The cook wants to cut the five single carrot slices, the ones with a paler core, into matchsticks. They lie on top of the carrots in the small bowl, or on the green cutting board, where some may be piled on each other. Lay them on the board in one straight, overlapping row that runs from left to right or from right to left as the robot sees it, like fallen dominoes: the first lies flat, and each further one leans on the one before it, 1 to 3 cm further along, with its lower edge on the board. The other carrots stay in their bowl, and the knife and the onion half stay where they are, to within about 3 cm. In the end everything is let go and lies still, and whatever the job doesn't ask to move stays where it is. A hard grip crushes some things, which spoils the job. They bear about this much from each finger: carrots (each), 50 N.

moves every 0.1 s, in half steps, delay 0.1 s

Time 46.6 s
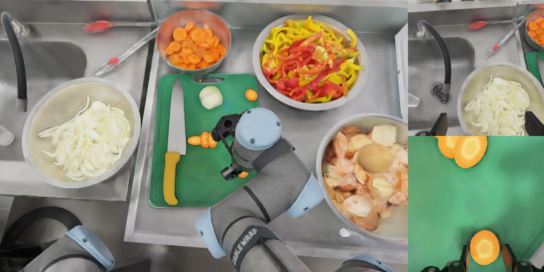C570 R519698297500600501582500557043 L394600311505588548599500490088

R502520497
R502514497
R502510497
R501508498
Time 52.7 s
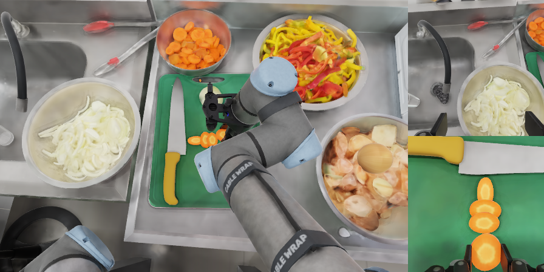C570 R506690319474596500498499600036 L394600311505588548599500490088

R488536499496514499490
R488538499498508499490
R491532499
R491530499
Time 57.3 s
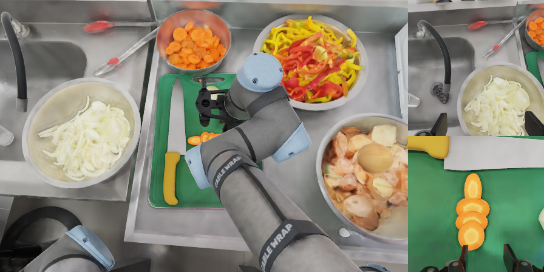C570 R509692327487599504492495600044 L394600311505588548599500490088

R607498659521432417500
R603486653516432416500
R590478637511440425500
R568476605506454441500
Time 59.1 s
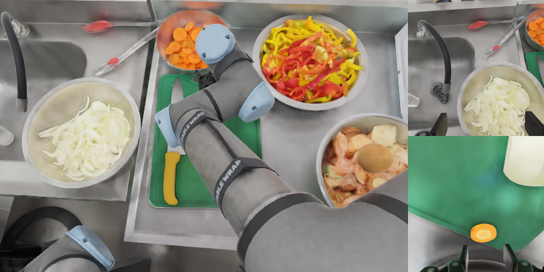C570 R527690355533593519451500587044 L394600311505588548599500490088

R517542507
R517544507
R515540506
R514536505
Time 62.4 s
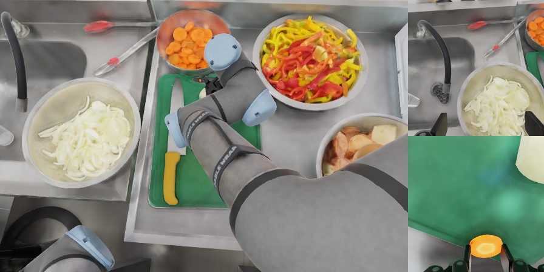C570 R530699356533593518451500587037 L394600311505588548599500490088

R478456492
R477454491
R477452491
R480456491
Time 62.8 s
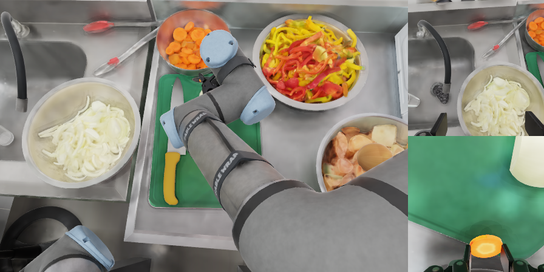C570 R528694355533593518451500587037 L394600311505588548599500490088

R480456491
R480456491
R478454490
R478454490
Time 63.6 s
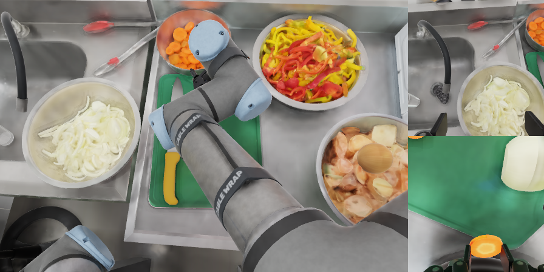C570 R523684352533593518451500587037 L394600311505588548599500490088

R489478498
R494486498
R496490499
R497494501
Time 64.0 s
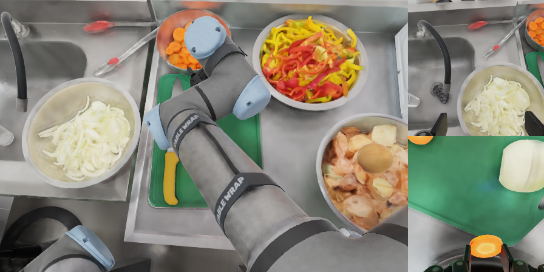C570 R522682351533593518451500587037 L394600311505588548599500490088

R497494501
hold
hold
hold
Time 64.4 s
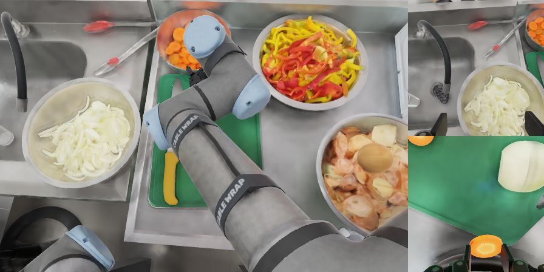C570 R522681351533593518451500587037 L394600311505588548599500490088

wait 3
R498504492499504502490
R495512468499514509490
R488522433498530520490
R480530394496546531490
R473536363493560539490
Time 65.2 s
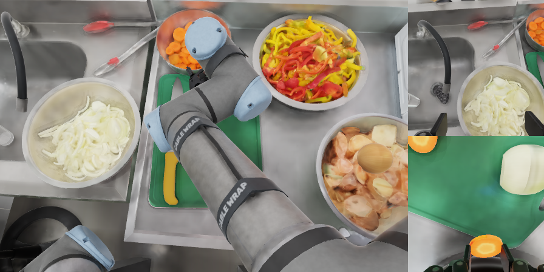C570 R521682347529594516458498591037 L394600311505588548599500490088

R470538343491570542490
R468536338486572541490
R471532351485568536490
R478524380488554528490
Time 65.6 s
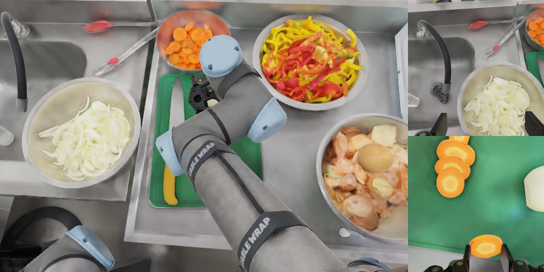C570 R518687329515599506485497599037 L394600311505588548599500490088

R483516418490538518490
R491510450495522511490
R494506474497512505490
R497504486498506503490
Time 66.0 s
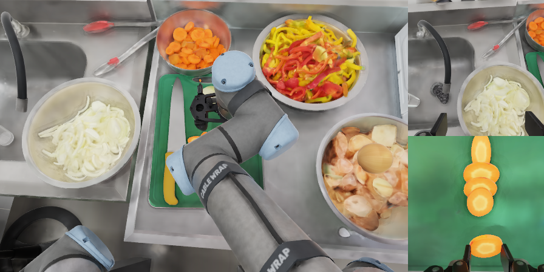C570 R516688319509600500500500600037 L394600311505588548599500490088

R497502493
R499502494
R499500497
hold
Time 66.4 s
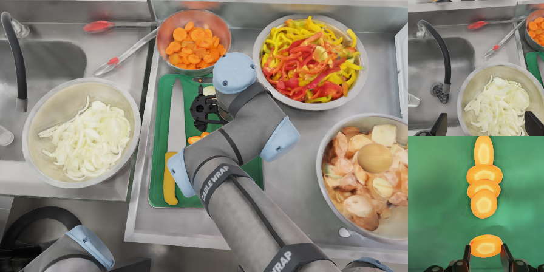C570 R515689318508600499502500600037 L394600311505588548599500490088

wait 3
R497512501
R492522502
R487534501501498498490
R487538501
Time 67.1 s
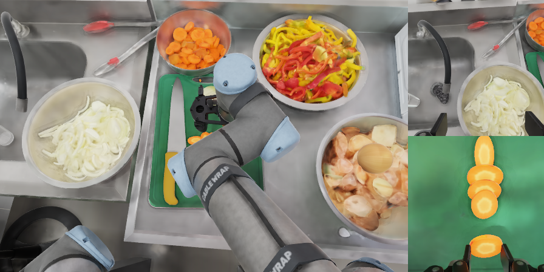C570 R515690318508600499502500600037 L394600311505588548599500490088

R486540500
R484542501
R489534502
R489532502
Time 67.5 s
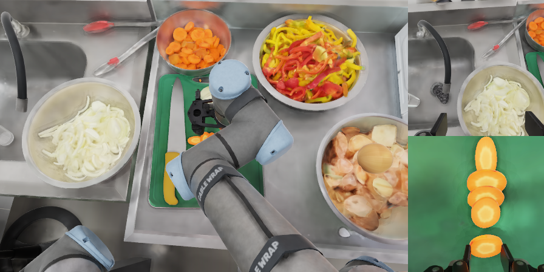C570 R513694318508600500501500600037 L394600311505588548599500490088

R490528500
R493524500
R493522500
R496516499
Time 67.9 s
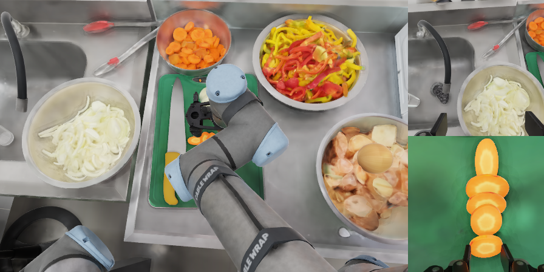C570 R512697318508600500501500600037 L394600311505588548599500490088

R497512501
R499510502499500497514
R499506502499500497509
R499504502499500497509
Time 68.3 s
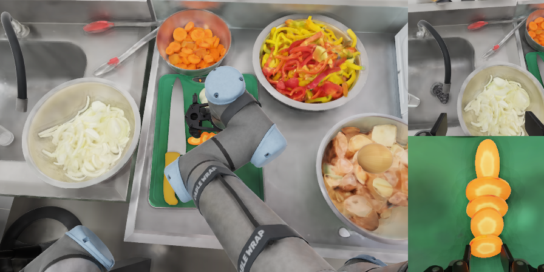C570 R512698318508600500501500600037 L394600311505588548599500490088

R499502502501500498509
R499502502500500500508
hold
hold
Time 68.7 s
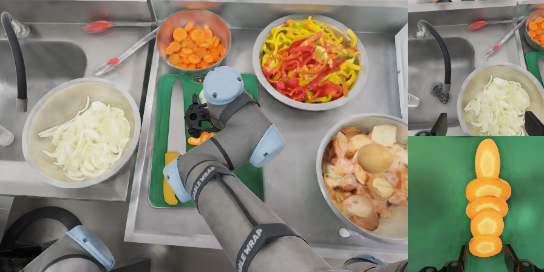C570 R511699318509600500501500600046 L394600311505588548599500490088

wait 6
R500494500
R500488500
R500476500
R500464500
R500456500501500498521
R500452500501500498521
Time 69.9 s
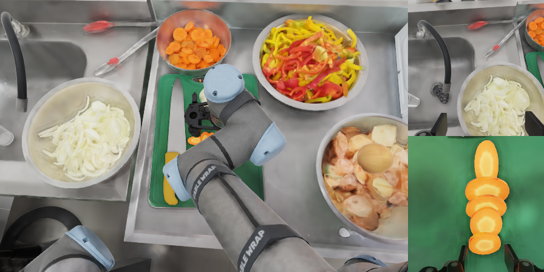C570 R511696319509600499501501600046 L394600311505588548599500490088

R500450500501500498521
R500448500501500498521
R502448501500500500512
R502448501
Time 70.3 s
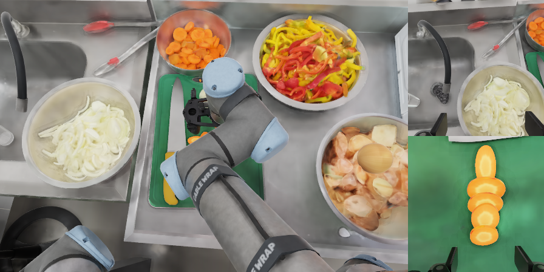C570 R511690318509600499501501600067 L394600311505588548599500490088

R502460501
R502460501500500500521
R500460500500500500521
R500456500500500500521
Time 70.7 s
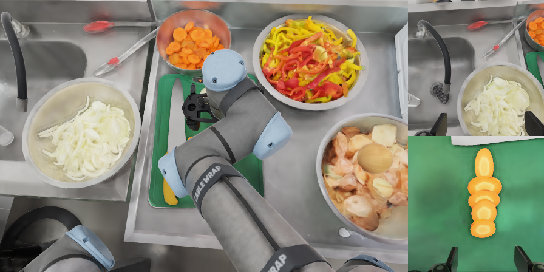C570 R512685319509600499501501600067 L394600311505588548599500490088

R500452500500500500521
R501450498500500500512
R501448498
R501460498
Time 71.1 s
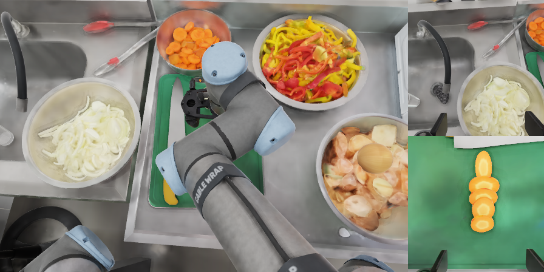C570 R512680319509600499501501600088 L394600311505588548599500490088

R500472500
R500482500
R500490500
R500494500
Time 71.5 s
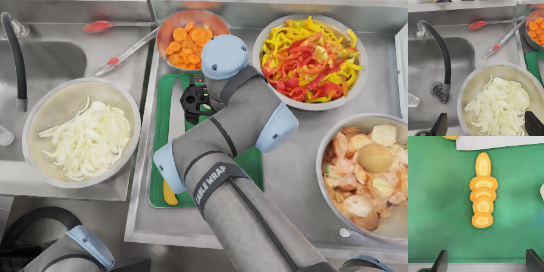C570 R512677319509600499501501600088 L394600311505588548599500490088

hold
hold
hold
hold
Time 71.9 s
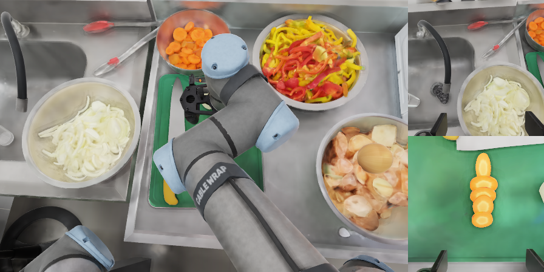C570 R512676319509600499501501600088 L394600311505588548599500490088

hold
hold
hold
hold
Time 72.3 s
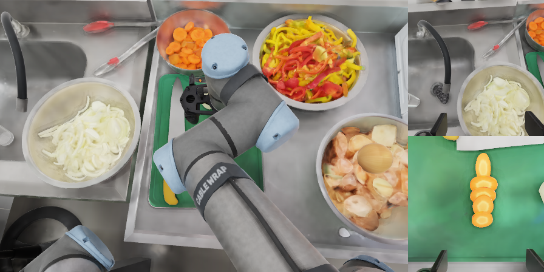C570 R512676319509600499501501600088 L394600311505588548599500490088

hold
hold
hold
hold
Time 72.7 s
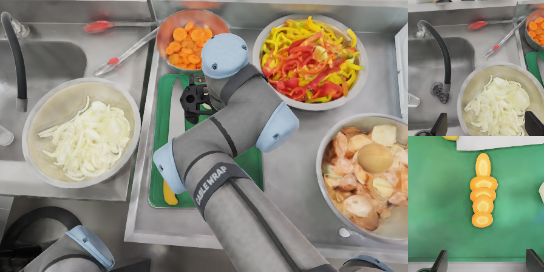C570 R512676319509600499501501600088 L394600311505588548599500490088

hold
hold
hold
hold
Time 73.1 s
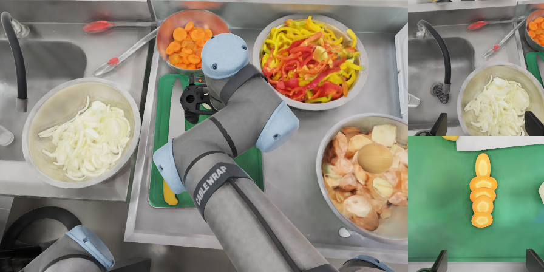C570 R511676319509600499501501600088 L394600311505588548599500490088

done
